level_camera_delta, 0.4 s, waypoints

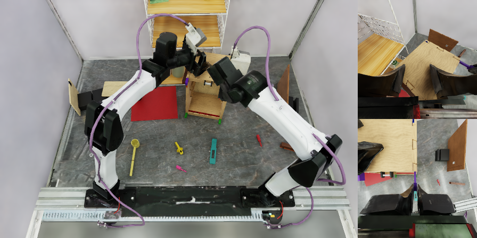R 160 683 498, 16 68 72, 97 0 -22, 8. L 81 666 646, 86 21 47, 47 4 -88, 69. Camera 955, -2 87 50, 100 3 0

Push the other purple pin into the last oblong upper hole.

R505499519501500500492 L501516496494501503501
